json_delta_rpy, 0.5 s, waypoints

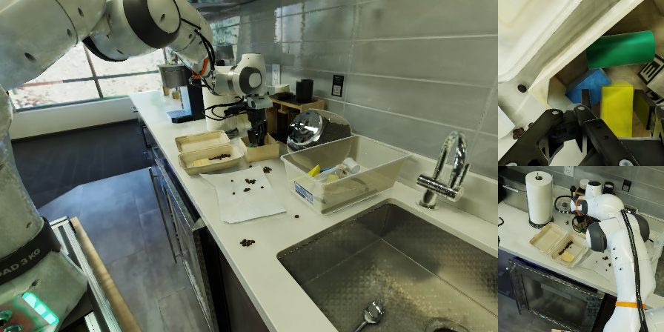R 737 185 208, -1 -5 -100, 94 34 -3, 47. Camera 82 -448 593, 61 65 -46, 71 -70 -6

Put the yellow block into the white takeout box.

{"arm": {"position": {"x": 1.8, "y": 1.1, "z": -0.8}, "rotation": {"roll": 1.0, "pitch": -1.3, "yaw": -0.1}, "grip": 0.00}}
